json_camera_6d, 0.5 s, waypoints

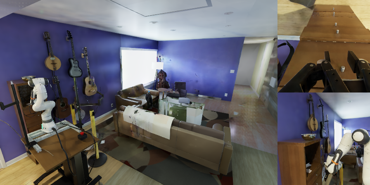R -1589 323 2182, -19 88 45, -52 30 -80, 36. Camera 1016, 0 -96 -28
{"arm": {"position": [-1.589, 0.323, 2.182], "rotation": [0.833, 0.383, -0.400, -0.521, 0.296, -0.801], "gripper": 0.036}}

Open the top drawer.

{"arm": {"position": [-1.638, 0.267, 2.159], "rotation": [0.807, 0.458, -0.372, -0.532, 0.292, -0.795], "gripper": 0.036}}
